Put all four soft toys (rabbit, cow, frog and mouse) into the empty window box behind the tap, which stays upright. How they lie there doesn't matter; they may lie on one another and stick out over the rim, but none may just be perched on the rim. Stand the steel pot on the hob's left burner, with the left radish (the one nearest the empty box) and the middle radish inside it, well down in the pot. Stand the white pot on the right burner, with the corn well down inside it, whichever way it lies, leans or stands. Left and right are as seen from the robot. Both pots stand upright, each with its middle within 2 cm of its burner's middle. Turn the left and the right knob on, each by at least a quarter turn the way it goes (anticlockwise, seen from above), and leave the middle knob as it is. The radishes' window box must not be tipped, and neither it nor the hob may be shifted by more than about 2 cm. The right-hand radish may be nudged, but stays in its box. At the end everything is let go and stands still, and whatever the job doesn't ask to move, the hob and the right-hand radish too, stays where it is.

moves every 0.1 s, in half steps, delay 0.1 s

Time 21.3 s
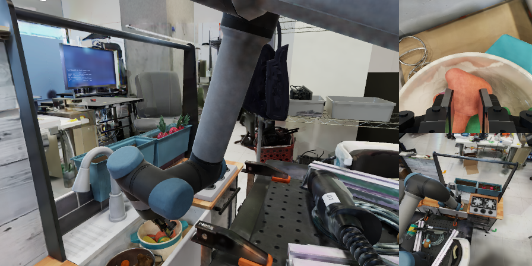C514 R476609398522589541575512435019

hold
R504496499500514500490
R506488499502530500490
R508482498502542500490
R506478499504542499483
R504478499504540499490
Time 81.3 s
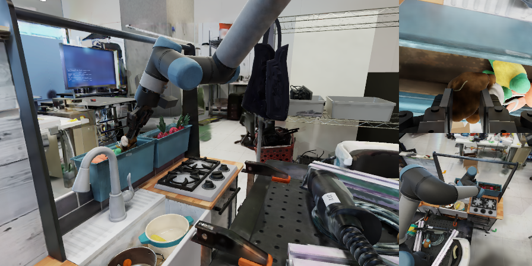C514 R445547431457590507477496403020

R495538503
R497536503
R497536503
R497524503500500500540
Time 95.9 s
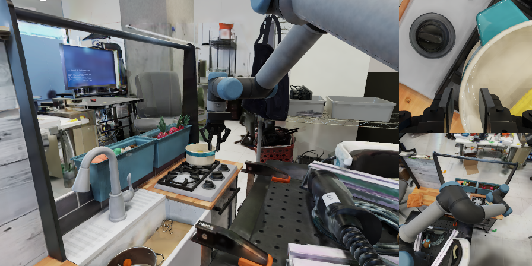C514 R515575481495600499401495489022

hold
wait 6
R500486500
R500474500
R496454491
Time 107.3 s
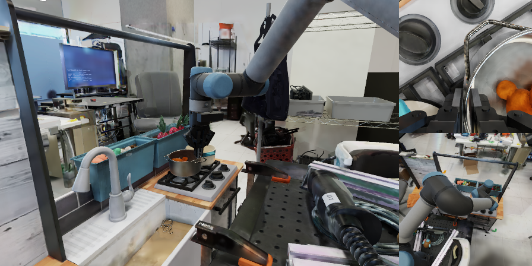C514 R498572454496600498416496447006

R492522502
R498514499
R498506500
R498500499500500500516
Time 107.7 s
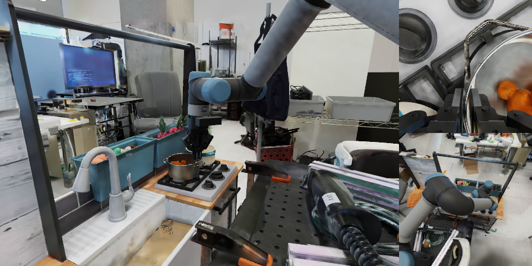C514 R497575454496600498415496447006

R498500499500500500516
R498500499500500500516
R498500499500500500506
hold
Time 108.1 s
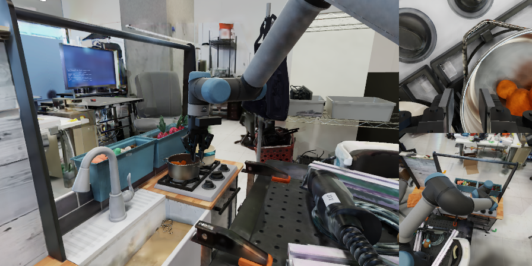C514 R497575454496600498415496447022

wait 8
R500486500
R500472500
R500448500
R500434500
R500448500
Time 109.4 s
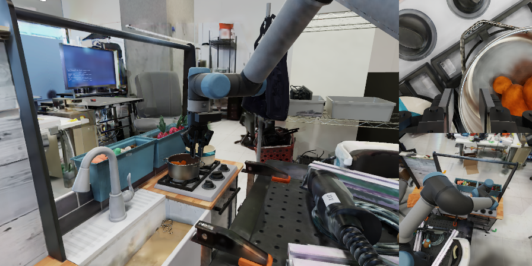C514 R497570454496600498415496447022

R500474500
R500494500
R500494500
R500496500
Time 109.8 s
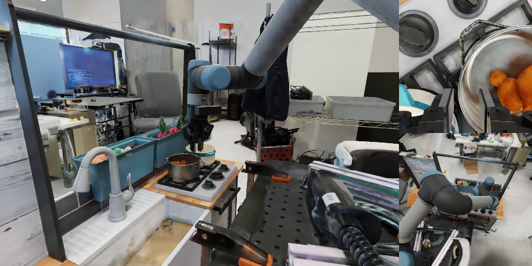C514 R497565454496600498415496447022

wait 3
R500498500500502500500
R496498499500508500500
R491498496500518500500
R486500493500526500500
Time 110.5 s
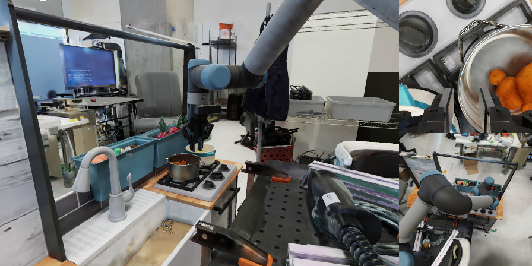C514 R497565454496600498414496449022

R482498492500534502500
R479498491500540502500
R475498490500546502500
R474498488500550502500
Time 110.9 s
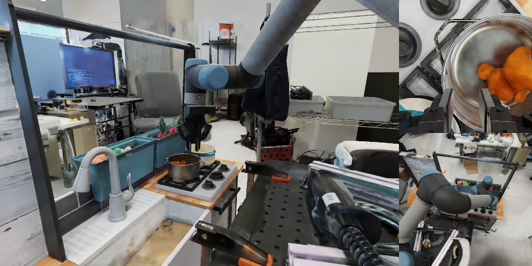C514 R493565452495600499405495469022

R472498487501552504500
R472498487501552504500
R472498487501552504500
R474498486501552504500
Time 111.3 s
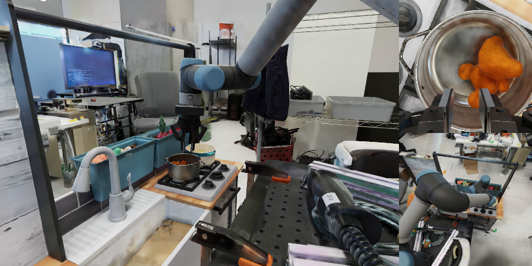C514 R488564449493600502400493506022

R476498486501548504500
R476498488499544504500
R479498489499538504500
R483498490499532504500
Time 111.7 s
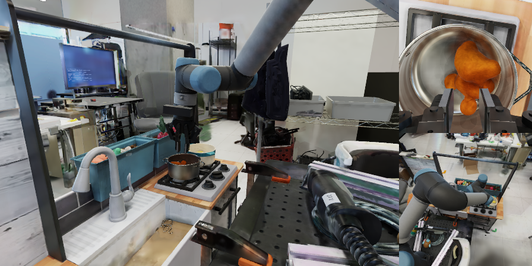C514 R484564447492600504405491531022

R488498493500524502500
R493500496500516500500
R496500499500506500500
hold
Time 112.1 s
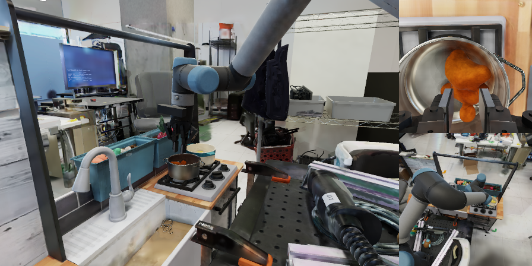C514 R482564446491599505411490544022

hold
hold
hold
R500510502500500500478
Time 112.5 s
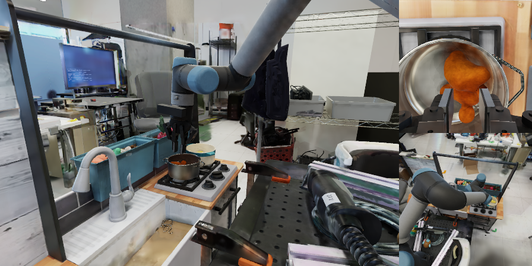C514 R481564446491599505411490544022

R500520502500498500478
R499530502500498500479
R499532502500496500494
R499534502
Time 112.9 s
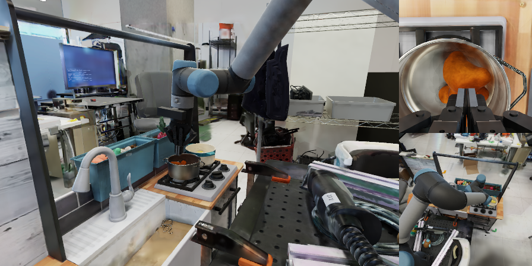C514 R481567446491599505410490543001

R499534502
R498534500
R498534500
R500524500
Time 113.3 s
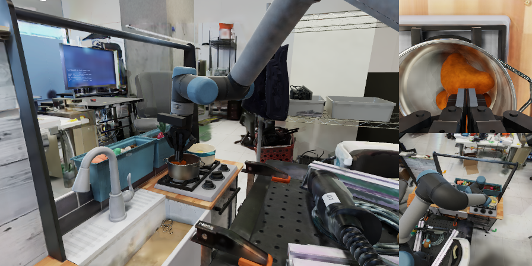C514 R481572446491599505410489542001

R500514500
R508506498
R516506498
R522506496
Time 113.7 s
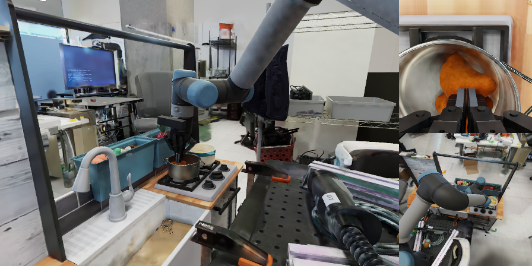C514 R481574446491599505410489542001

R522504498
R516502498
R515500500
R514498498
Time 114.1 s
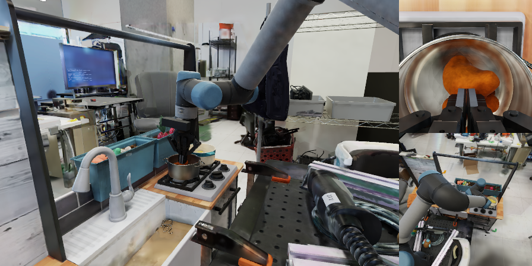C514 R485574446491599505410490542001

R515498500
R510488499
R504476501
R500474500494500493499
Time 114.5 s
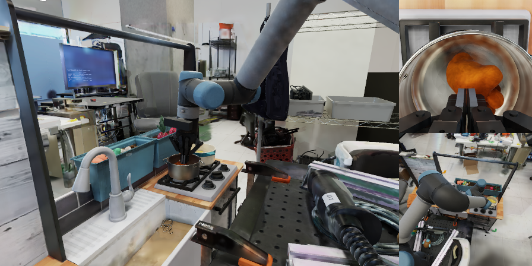C514 R486574446491599505410490542001

R498478499489500488499
R496484499483500482540
R493488498480500480540
R496496499486500485540
